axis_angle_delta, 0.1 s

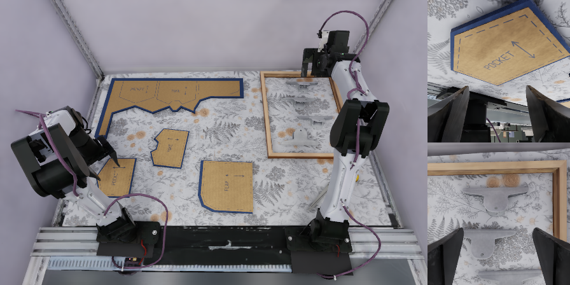R 607 -350 137, 73 -1 -69, 0 -100 2, 87. L 198 410 59, -13 -13 -98, 70 -72 0, 70. Camera -126 1 855, 49 4 -87, 4 -100 -2

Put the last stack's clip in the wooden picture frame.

right position: -0.5 0.3 0.5; rotation: 0.52 0.21 0.83 0.6; gripper: 8.7
left position: 0.0 0.0 0.0; gripper: 7.0
